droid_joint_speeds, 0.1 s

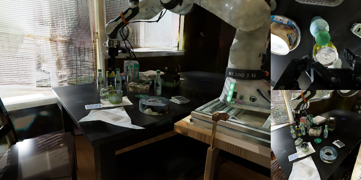R joints 1 57 4 -64 2 125 -37, 788 73 141, 8 10 -99, -65 76 2, 73. Camera -184 778 309, 70 -67 -24, -70 -72 0

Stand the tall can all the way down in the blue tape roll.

[0.00, 0.02, 0.00, 0.01, 0.00, 0.00, -0.01, 0.16]
